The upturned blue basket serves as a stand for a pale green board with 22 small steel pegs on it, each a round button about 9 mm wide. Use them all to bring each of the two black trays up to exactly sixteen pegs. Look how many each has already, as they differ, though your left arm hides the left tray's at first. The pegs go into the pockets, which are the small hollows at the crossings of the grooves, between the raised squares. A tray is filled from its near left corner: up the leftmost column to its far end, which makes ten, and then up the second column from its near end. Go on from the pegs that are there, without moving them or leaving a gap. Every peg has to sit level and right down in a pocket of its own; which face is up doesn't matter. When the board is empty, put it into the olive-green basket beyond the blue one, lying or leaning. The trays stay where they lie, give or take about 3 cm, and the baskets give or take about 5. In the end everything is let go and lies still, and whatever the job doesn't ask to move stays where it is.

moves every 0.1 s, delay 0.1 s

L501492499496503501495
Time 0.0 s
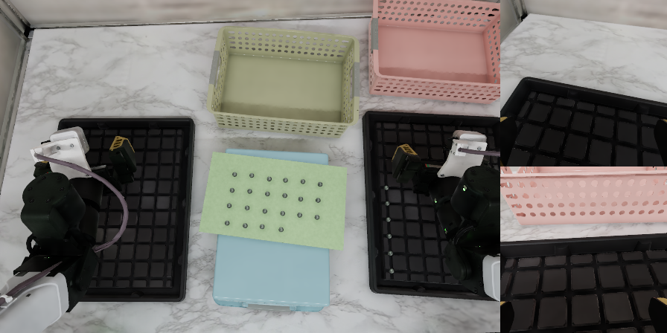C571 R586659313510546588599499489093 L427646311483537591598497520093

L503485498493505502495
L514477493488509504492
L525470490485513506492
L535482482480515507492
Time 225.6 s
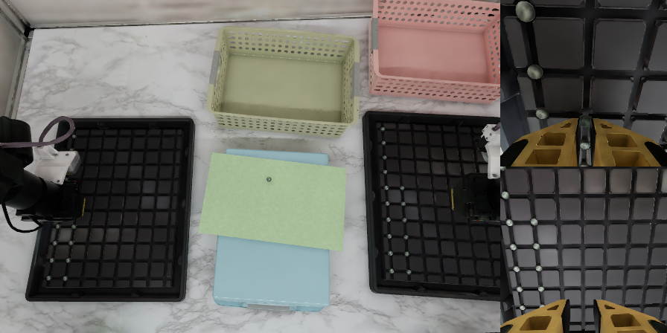C571 R589644283501599516600500496018 L413668284500600501600500501007

hold
hold
hold
hold
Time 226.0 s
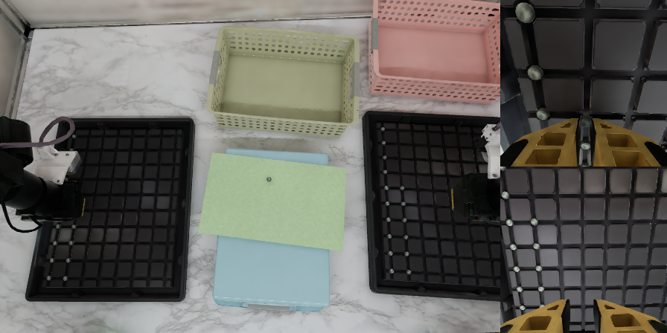C571 R589644283501599516600500496018 L413668284500600501600500500007

L500501500499500500514
L500501500499500500511
L500501500499500500506
hold
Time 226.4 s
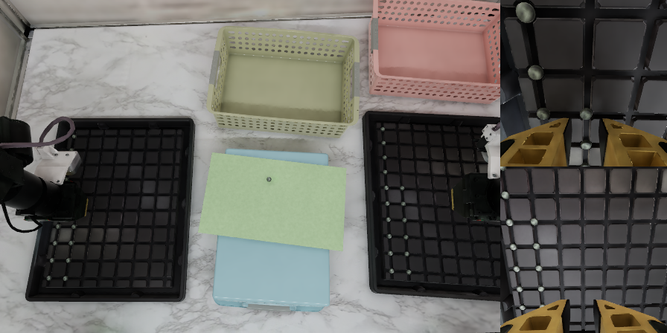C571 R589644283501599516600500496018 L412668284500600501600500500018

hold
hold
hold
hold
hold
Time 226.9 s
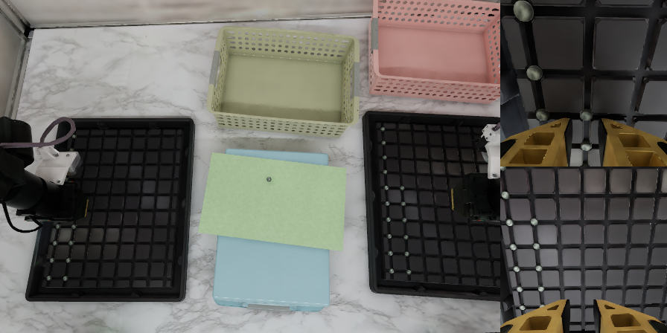C571 R589644283501599516600500496018 L412669284500600500600500500018

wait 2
L503487501500503500500
L506474501500505500500
L520458502500509500500
L535446501500512500500
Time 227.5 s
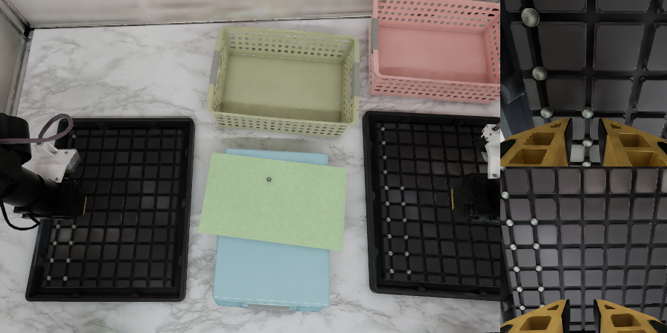C571 R589644283501599516600500496018 L413665286500600500600500498018

L546448498500513499500
L546455494499511499500
L543465491498507499500
L530476489497503499500
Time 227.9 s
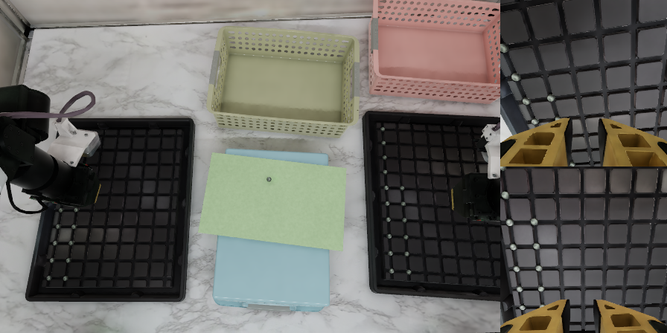C571 R589644283501599516600500496018 L427652289499600501598501481018

L531478491498503499500
L534478494499503499500
L542476497500505499500
L533480496
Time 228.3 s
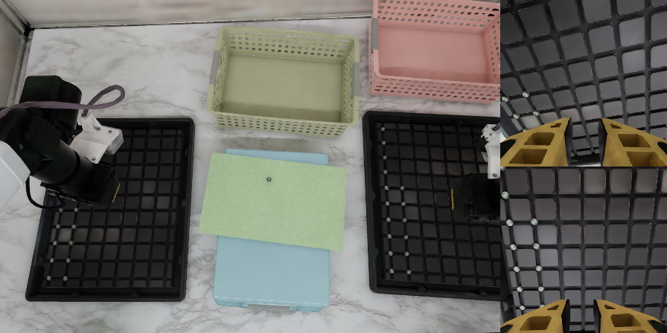C571 R589644283501599516600500496018 L438647289500600501596501473018

L532485495499502499500
L534488494498502499500
L543487497498504499500
L534491497498503500500
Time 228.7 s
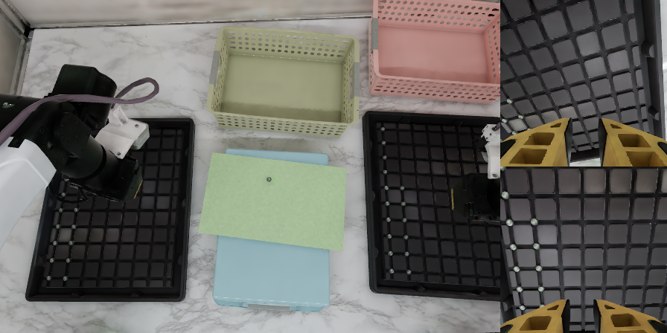C571 R589644283501599516600500496018 L449643290500600503594501466018

L532493497497502500500
L534494496497502500500
L542493498497504500500
L533494496498503500500
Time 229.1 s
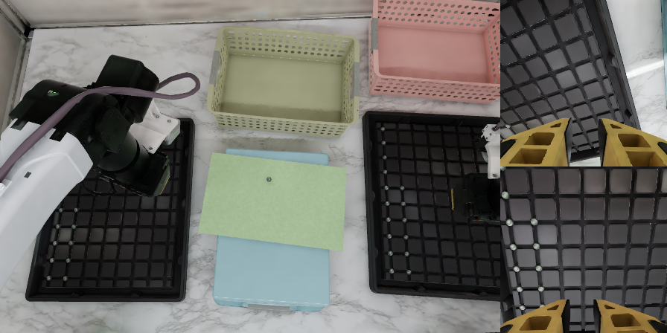C571 R589644283501599516600500496018 L461641292500600502591501460018

L531495496497503500500
L533496496497503500500
L542495499498504500500
L533498496498503500500
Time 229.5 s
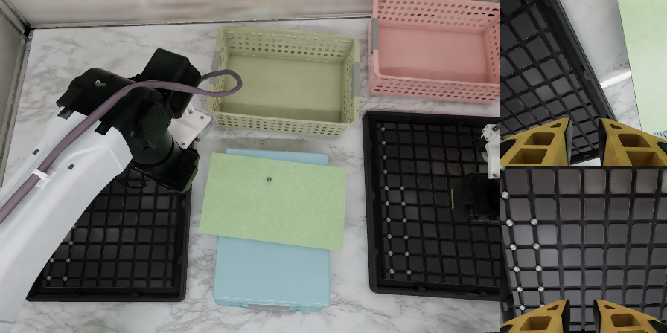C571 R589644283501599516600500496018 L472640294501600503588501453018

L531499495497503500500
L532499496497503501500
L541499499497505501500
L534500496497504501500
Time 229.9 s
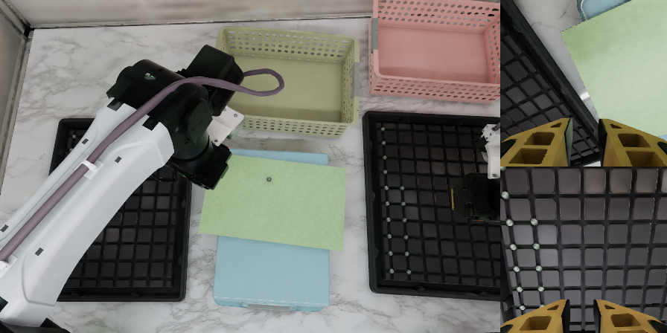C571 R589644283501599516600500496018 L484640296501600503585501447018

L531503495497504501500
L530504496497503501500
L535504498497504501500
L531505495497504501500
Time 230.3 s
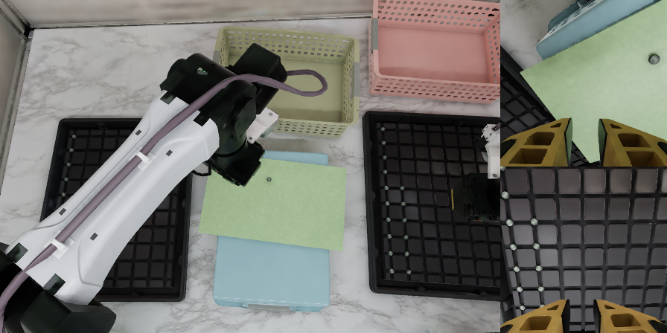C571 R589644283501599516600500496018 L495641298501600503581501442018

L524508492496504501500
L517509492496503502500
L516510493497503501500
L516510493497504501500
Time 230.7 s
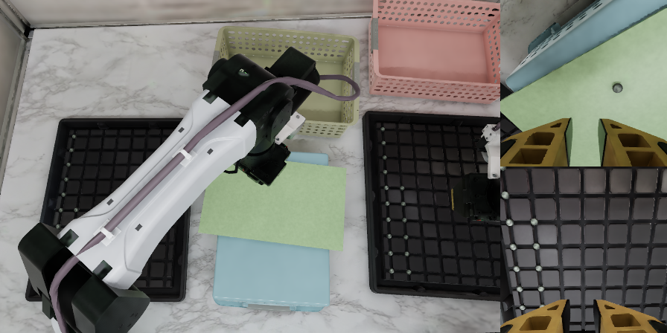C571 R589644283501599516600500496018 L502644298501600502578501438018

L513509492497504501500
L512506495498503500500
L508504494
L507504494498502500500
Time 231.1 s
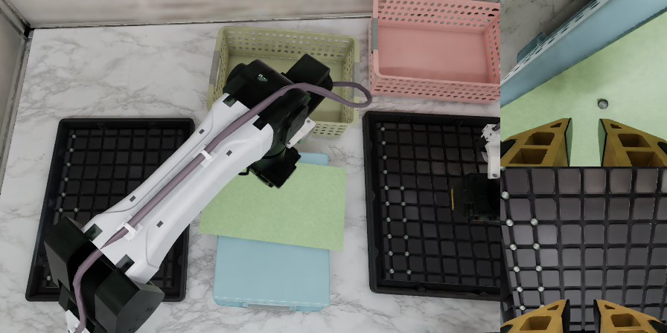C571 R589644283501599516600500496018 L505646297500600501577501436018

L507506493498503500500
L508509493498504500500
L508510493498504500500
L507510494498503500500
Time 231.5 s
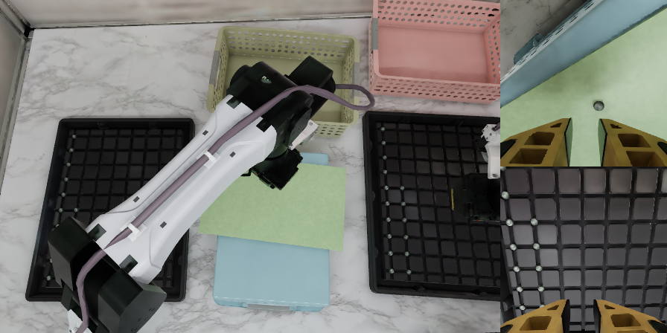C571 R589644283501599516600500496018 L506646297500600501576501435018

L506510495498503500500
L506510495
L505509496
L505509496
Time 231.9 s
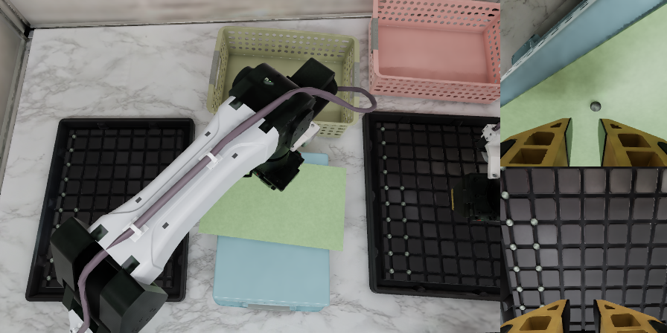C571 R589644283501599516600500496018 L506647297500600501575501434018

L506509496
L505508496
L504505497
L502502498
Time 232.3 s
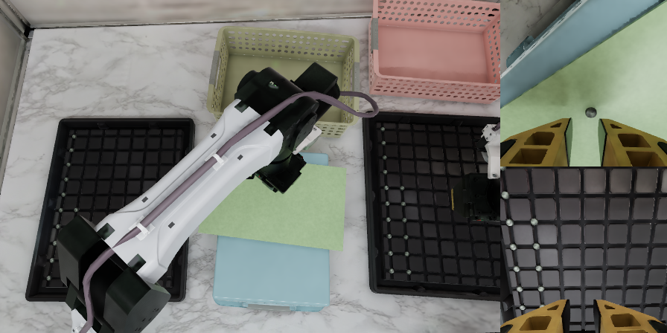C571 R589644283501599516600500496018 L507649296499600500574501433018

hold
hold
L500498500
L500498500
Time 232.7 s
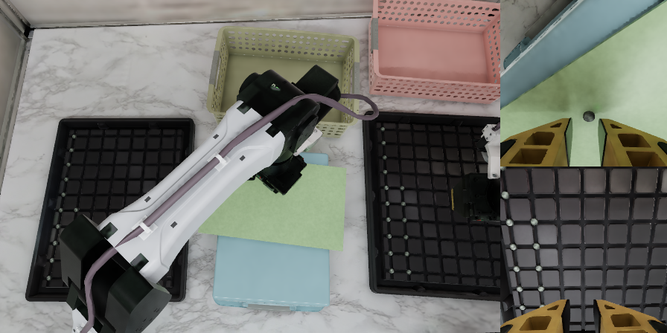C571 R589644283501599516600500496018 L507650296499600500574501433018

L500499499
L500501498
L500503498
L501502498
L502499500
L502499499
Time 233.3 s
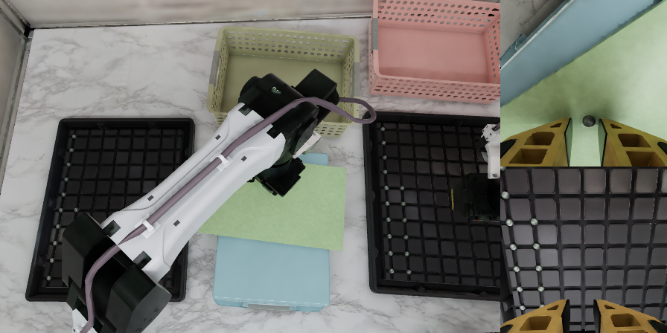C571 R589644283501599516600500496018 L507651295498600499574501433018

L502500499
L502501498
L502500499
L502500499
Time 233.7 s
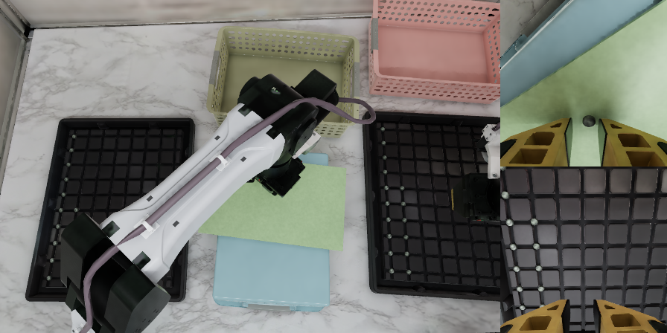C571 R589644283501599516600500496018 L507651295498600499574501433018

L501501499
L501500498
L502500498
L502500499
L501501499
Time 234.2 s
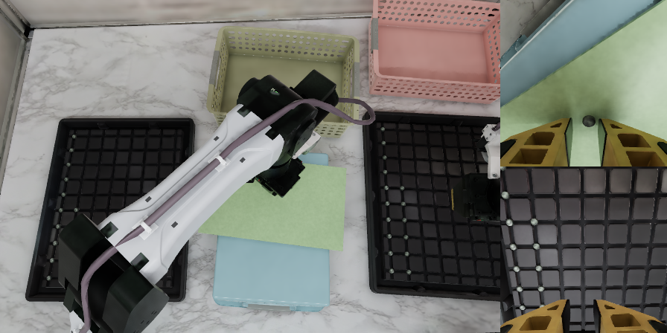C571 R589644283501599516600500496018 L507651295498600500574501433018

L501500499
L501500499
L501500499
L501500499
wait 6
L501500499500500499495
L501500499500500499495
L500500500500500500493
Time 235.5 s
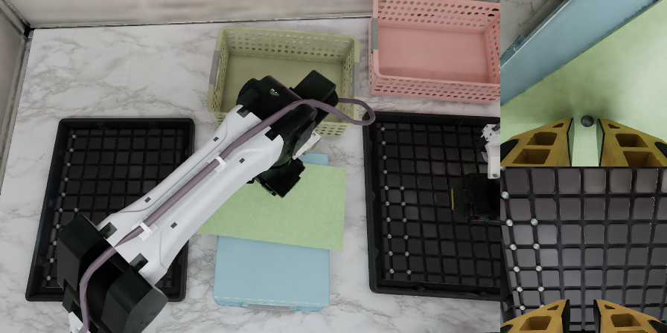C571 R589644283501599516600500496018 L507652295499600500574500432013

L500500500500499500494
L499500501500499501495
L499500501500499501495
L499500501500499501495
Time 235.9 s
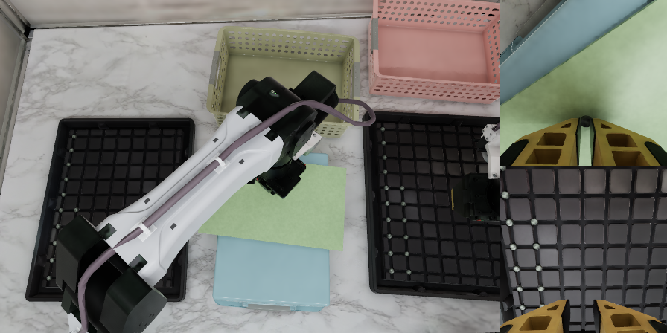C571 R589644283501599516600500496018 L508652295500600499574500432007

L499500501501499501495
L500500502501499500506
hold
hold
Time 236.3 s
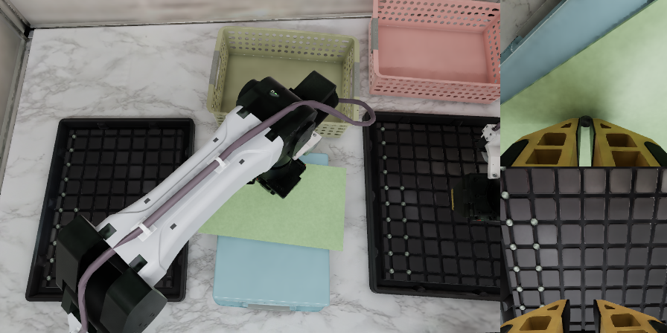C571 R589644283501599516600500496018 L508652295500600499574500433007

hold
L499496501
L499491501
L491479501501498501500
L482467501501495500500
L466467500500493501500
L452469498499491502500
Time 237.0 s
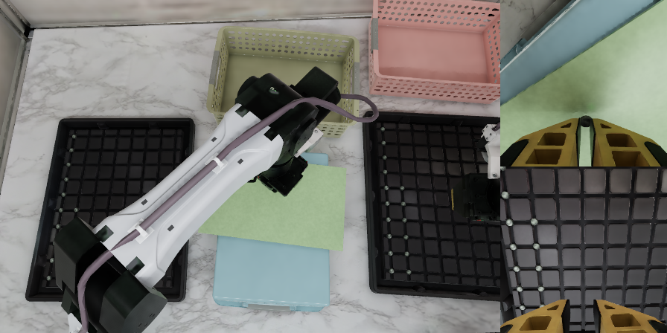C571 R589644283501599516600500496018 L507649295500600500575500434007

L443468498500489501500
L440469497501489500500
L442474496502490500500
L446479497502491500500
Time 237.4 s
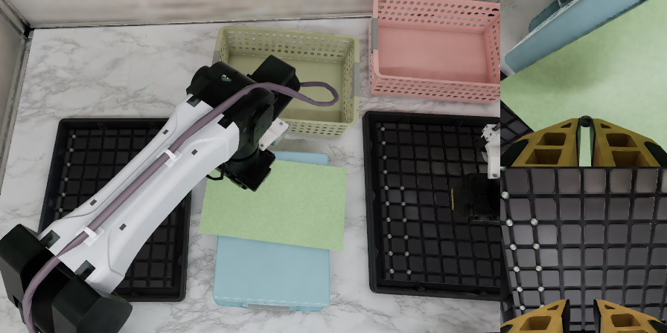C571 R589644283501599516600500496018 L491645294498600497583500444007

L449483501503491499500
L451484503504492498500
L451485503505493498500
L451485503506494498500
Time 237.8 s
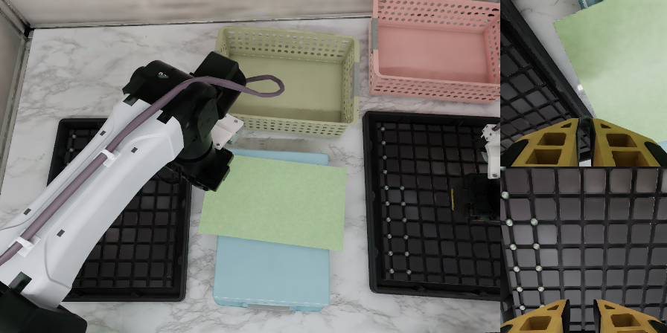C571 R589644283501599516600500496018 L475644293498600495589499454007

L451487503506494498500
L451489503506494499500
L451491503505494499500
L452492502505495499500
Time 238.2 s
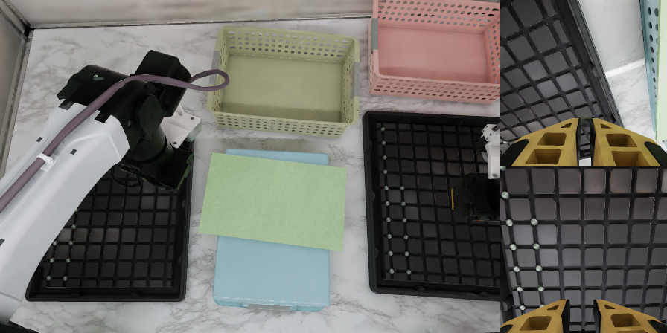C571 R589644283501599516600500496018 L461645293499600496593499464007

L452493502505495500500
L452495501505495500500
L452497502505495500500
L452499501505495500500
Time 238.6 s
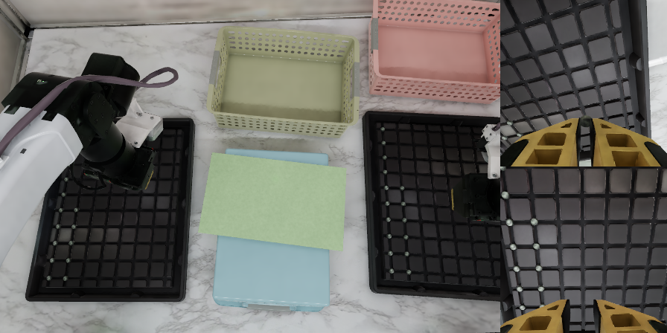C571 R589644283501599516600500496018 L446647293500600495597499474007

L453502502505495500500
L454504501506496501500
L455505502506496501500
L457508502506496501500
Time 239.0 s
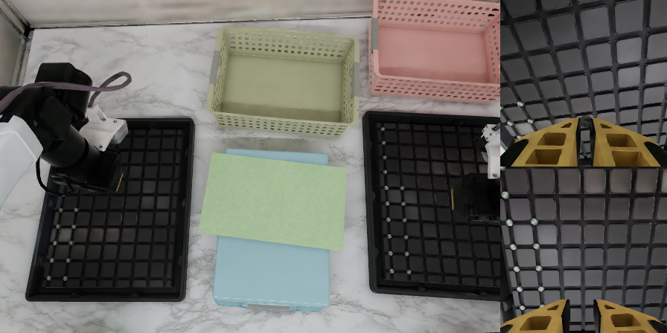C571 R589644283501599516600500496018 L432653292501600494599498483007

L458510504506495501500
L462513503505496502500
L471509503505498502500
L477511502504498502500
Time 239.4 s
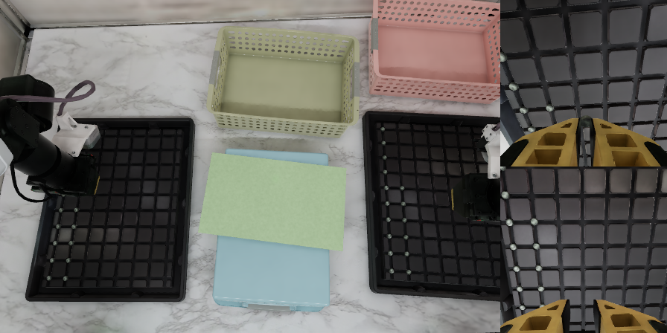C571 R589644283501599516600500496018 L421657292501600498600499492007

L481513502503498502500
L481514500502497502500
L482513500501497502500
L484511500
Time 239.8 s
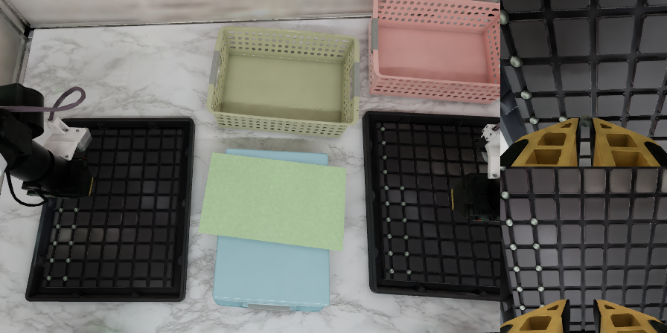C571 R589644283501599516600500496018 L418662293501600500600499496007

L486509500500498501500
L488509499
L489509498500498501500
L490509496
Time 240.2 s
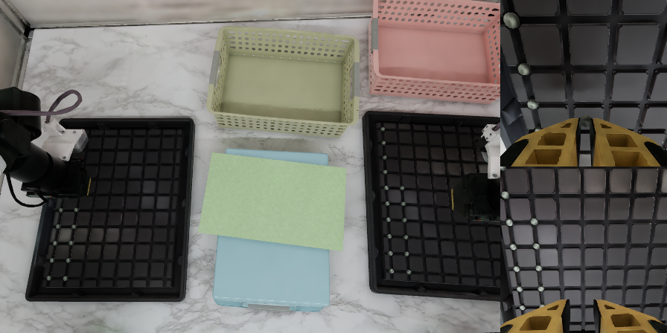C571 R589644283501599516600500496018 L416664293501600500600499498007

L490508497500498501500
L490505497
L491503498
L493502497
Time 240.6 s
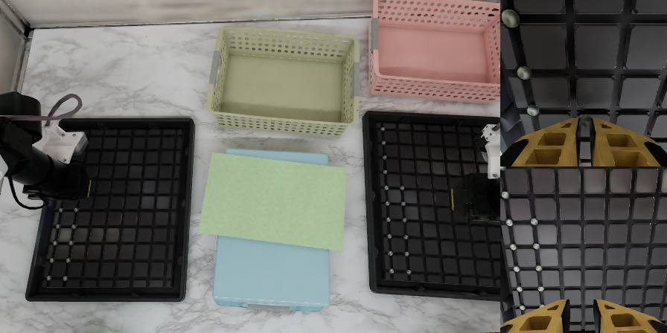C571 R589644283501599516600500496018 L415666293501600501600499499007

L493501497
L494501496
L494501496
L494501497
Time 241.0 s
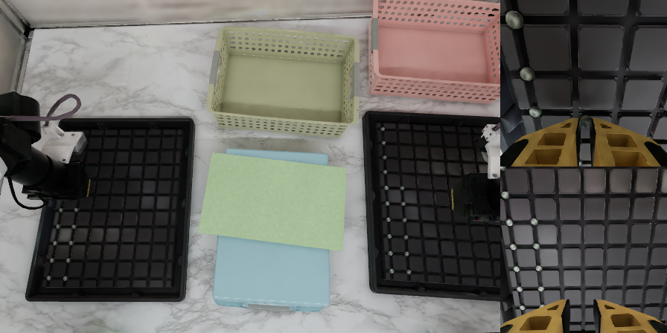C571 R589644283501599516600500496018 L414667293501600501600499500007

L496500498
L498500499
hold
hold
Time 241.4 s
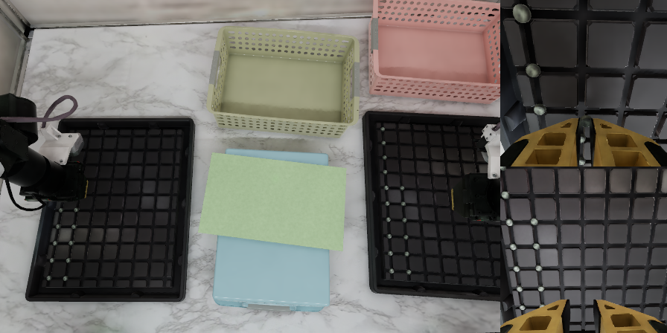C571 R589644283501599516600500496018 L414667293501600500600499501007

L499501499
L499503499
L499503499
L498504500
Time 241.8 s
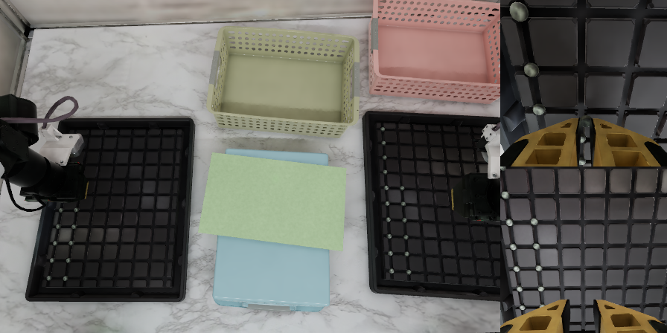C571 R589644283501599516600500496018 L414667292501600500600499500007

L498504501
L498504501
L498503501
L498503501
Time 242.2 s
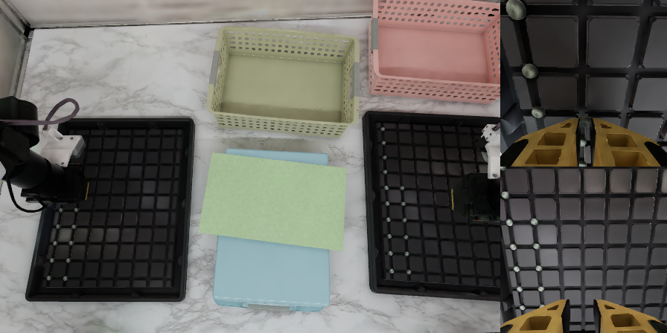C571 R589644283501599516600500496018 L413668292501600500600499500007

L498502501
L498502501
hold
hold
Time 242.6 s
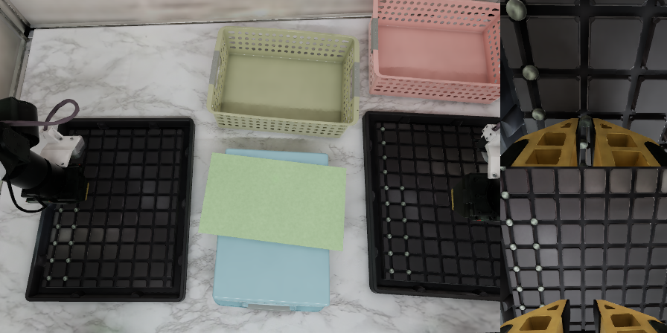C571 R589644283501599516600500496018 L413669292501600500600499500007

hold
hold
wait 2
L500499500500500501514
L500499500500500501511
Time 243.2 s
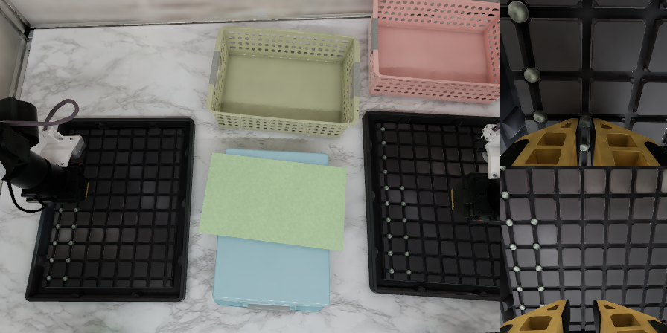C571 R589644283501599516600500496018 L413669292501600500600499500011

L500499500500500501506
hold
hold
hold
